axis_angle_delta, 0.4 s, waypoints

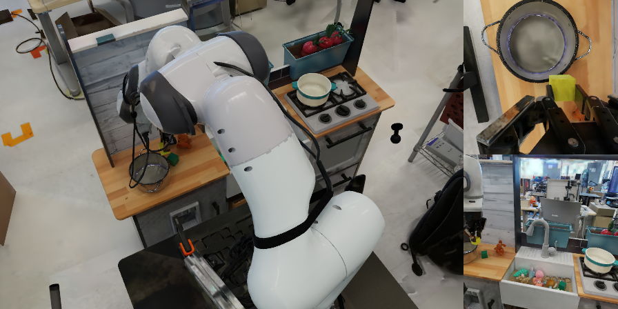R 645 78 120, 4 15 -99, 100 -8 3, 29. Camera -193 242 1140, 55 -26 -79, -43 -90 0

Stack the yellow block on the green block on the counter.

position: 1.5 -2.5 0.4; rotation: -0.21 0.60 0.77 3.2; gripper: 0.0
